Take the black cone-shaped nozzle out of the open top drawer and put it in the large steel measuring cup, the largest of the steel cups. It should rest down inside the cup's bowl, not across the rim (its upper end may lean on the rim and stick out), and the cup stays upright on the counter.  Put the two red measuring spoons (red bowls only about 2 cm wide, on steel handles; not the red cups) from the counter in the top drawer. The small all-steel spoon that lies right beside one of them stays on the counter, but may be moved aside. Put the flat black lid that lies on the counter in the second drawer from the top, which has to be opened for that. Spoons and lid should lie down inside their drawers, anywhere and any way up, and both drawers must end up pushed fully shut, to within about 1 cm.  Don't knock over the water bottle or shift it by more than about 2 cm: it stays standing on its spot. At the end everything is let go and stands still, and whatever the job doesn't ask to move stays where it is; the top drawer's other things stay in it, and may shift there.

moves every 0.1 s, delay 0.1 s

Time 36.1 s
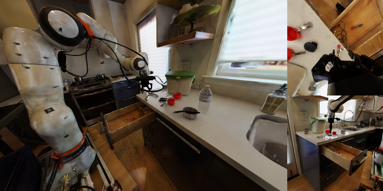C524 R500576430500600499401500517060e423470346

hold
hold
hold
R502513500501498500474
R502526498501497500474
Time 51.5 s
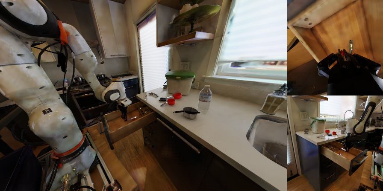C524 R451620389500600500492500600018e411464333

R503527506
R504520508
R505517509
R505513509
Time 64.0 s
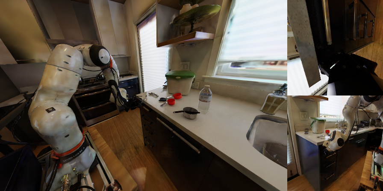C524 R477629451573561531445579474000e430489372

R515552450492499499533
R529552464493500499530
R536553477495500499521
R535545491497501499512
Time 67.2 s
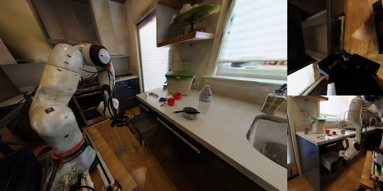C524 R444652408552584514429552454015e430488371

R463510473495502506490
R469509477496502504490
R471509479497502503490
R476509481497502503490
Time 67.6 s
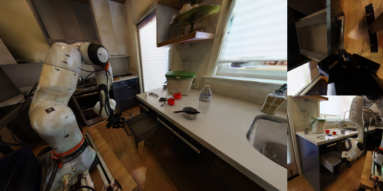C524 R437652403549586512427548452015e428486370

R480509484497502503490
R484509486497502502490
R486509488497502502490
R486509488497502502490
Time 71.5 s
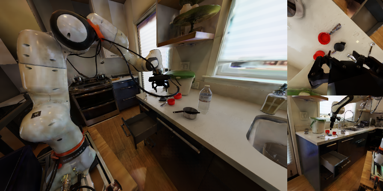C524 R537573421516598507408512538088e435474346

R507506509500505507500
R502507507500504506500
R498507505499503506500
R495507504499502506500
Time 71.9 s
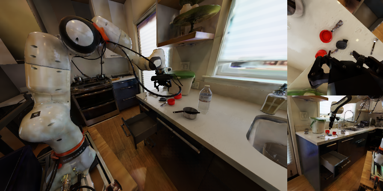C524 R541573422514599508410509542088e439477348

R495507503499502506500
R495507503499502506500
R496507503499502504500
R498505503
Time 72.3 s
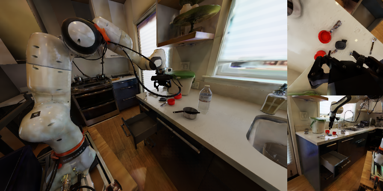C524 R540574423511599508410507543088e439477348

R499503502
hold
hold
hold
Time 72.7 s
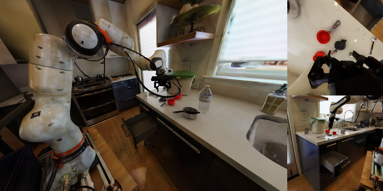C524 R540575424509599507410505544088e440479349

hold
hold
hold
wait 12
R499501499
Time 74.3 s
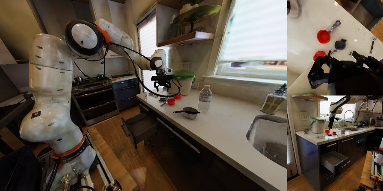C524 R540574424510599507410506544088e440479349

R500514500500499500500
R501527501
R502537503500498500500
R506544506501497499500
R508541508501497499500
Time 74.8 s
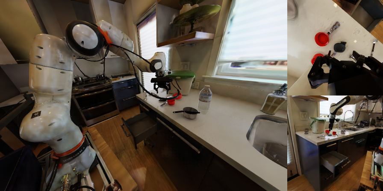C524 R538580422508600506410505544088e441479350

R509536509502496498500
R509527509502496498500
R509520509502496498500
R508515509502496499500
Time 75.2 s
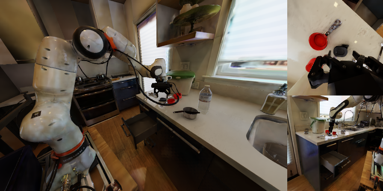C524 R539590423508600505410505544088e444482352

R507512508502496499500
R507512509502496498500
R508512509502497498500
R508510509502497498500
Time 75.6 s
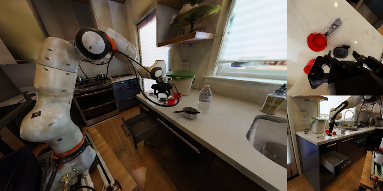C524 R539592423508600505410505543088e444483353

R507509508502497499500
R507507508502497499500
R507506508502497499500
R507505508502497498500
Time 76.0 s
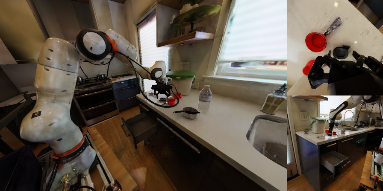C524 R539593423508600505410505543088e445483353

R507505508502497498500
R507505507502497499500
R505504505
R504502503
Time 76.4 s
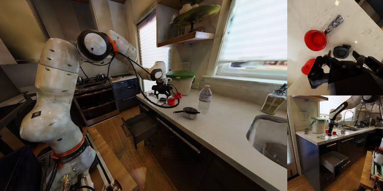C524 R539594424509599506409506541088e445484354

R504499502
R503498501
R502498501
hold
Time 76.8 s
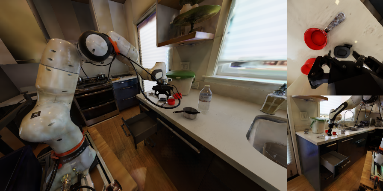C524 R541595425509599507409506540088e446485354

hold
hold
hold
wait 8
R499500499500500500460
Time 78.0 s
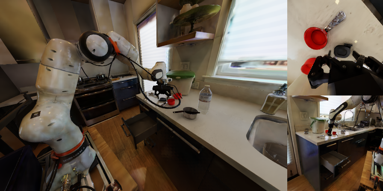C524 R541595425509599507409505540088e446485354

R499499499500500500460
R499499499500500500460
R499499499500500500460
R500499499500500500460
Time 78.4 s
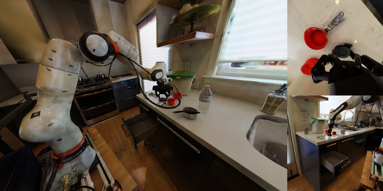C524 R541595425509599507409505540065e446485354

R499499499500500500460
R494486497500500500460
R489473495500500500460
R469466489498509500490
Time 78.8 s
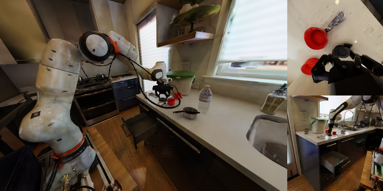C524 R540594425509599507409505540064e445484353

R449464484496518501490
R425474479494527501490
R411485473491532500490
R404494468490535500490
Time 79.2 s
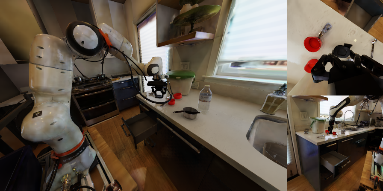C524 R529585424507600504416503554064e438478350

R402498464489536499490
R404504463489538499490
R407508464489540499490
R414520469490543498490
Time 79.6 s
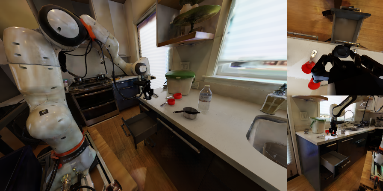C524 R501585418502600492440508579064e425470345

R421531474490544498490
R436545482494545495490
R449555488497546492490
R466568497501546488490
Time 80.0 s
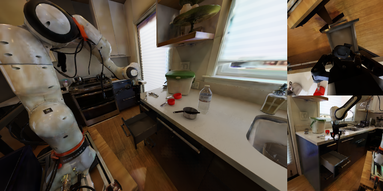C524 R478594413496598483479516597064e419467343

R478578504503545487490
R488587509503543487490
R493593513503542488490
R497595514503541488490
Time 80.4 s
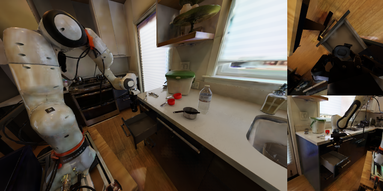C524 R470615414498599486525514596064e422471350

R500596513503541488490
R503592512502529490490
R505588513502517493490
R506579512501508495490
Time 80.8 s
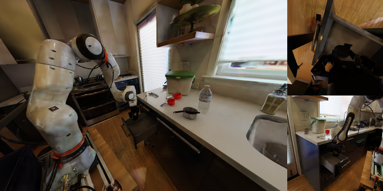C524 R467642416501599488558509581064e428484367

R507572511501504496490
R507557509501503496490
R506545509502502496490
R505531508502501497490
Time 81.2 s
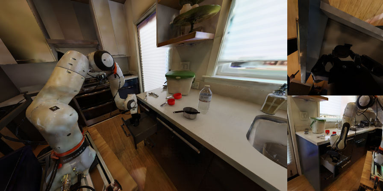C524 R468662417502599487562509578064e433498378

R504522507502501497490
R504516507502501497490
R503514506502502497490
R502510505502502497490
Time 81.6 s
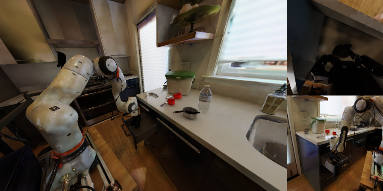C524 R468668418503599488562508578064e435504382

R502508504502502497490
R501505504502501497490
R501503504502501497490
R501502503501501498490
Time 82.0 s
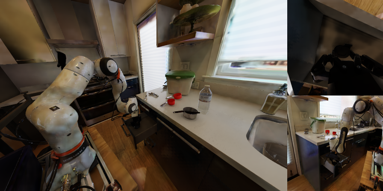C524 R469670418503599488562508578064e435506383

R501502503501501498490
R501502502
R500502501
hold
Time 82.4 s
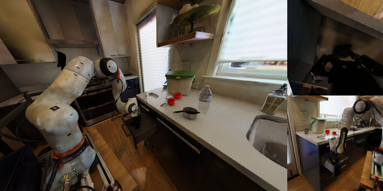C524 R469670419504599489562506578064e435506383

hold
hold
hold
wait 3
R500499500500500500518
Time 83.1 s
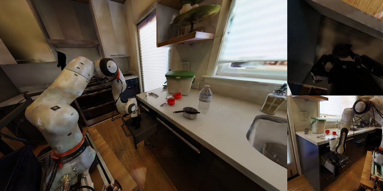C524 R469671419505599489563506578064e434507384

R500499500500500500518
R500499500500500500518
R500499500500500500512
R500484500
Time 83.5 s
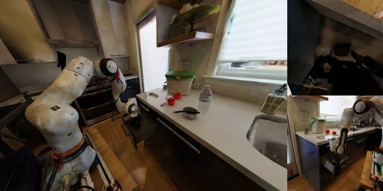C524 R469671419505599489563506578081e434506383

R500469500
R496448501500500500460
R490431498499500500460
R476419498493491493460
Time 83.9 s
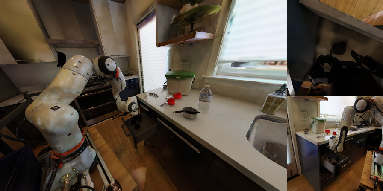C524 R470665422506599491563503578074e431502382

R463413499488482485460
R442422495485477480460
R426434491484476479460
R413452478487481483460
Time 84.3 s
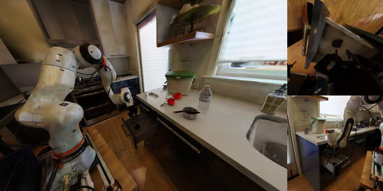C524 R462643426522596485549502587037e414488376

R411465468489485487468
R412477460492489490478
R414482456493491491487
R417494457492490490500
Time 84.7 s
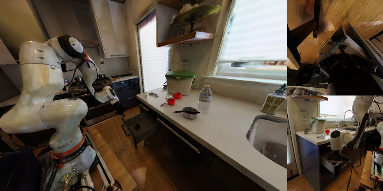C524 R433634422539590481535505594002e394480369

R419504460491488488500
R458526477492488489500
R498545493493489489500
R530557505495493491500
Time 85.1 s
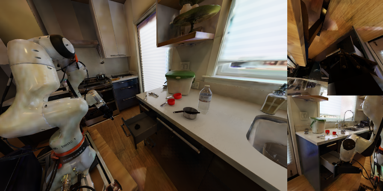C524 R410636413548585481525508597000e383480366

R542565514496495493500
R537563517498496496500
R530558517498497497500
R526543518499496497500
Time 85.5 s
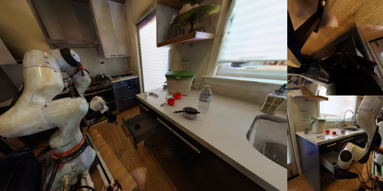C524 R419652414554582479522510597000e378492377

R525529519499495497500
R525516520499494497500
R526508519499494497500e500517511
R527505519499494497500e501514509
